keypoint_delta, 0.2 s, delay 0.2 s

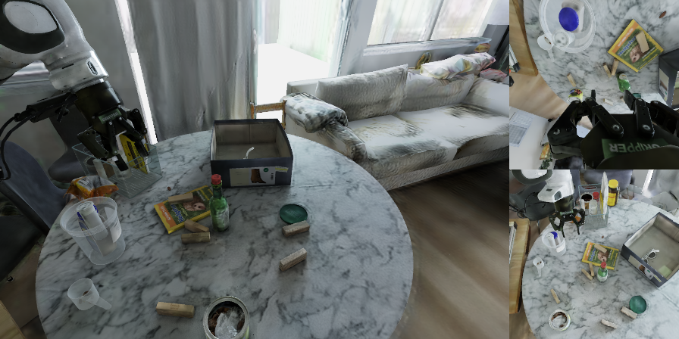R -263 316 482, 36 92 -17, 39 2 92, 54. Camera 570, 0 58 82, 100 -1 0

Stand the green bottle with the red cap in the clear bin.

R599493513470514521450516518
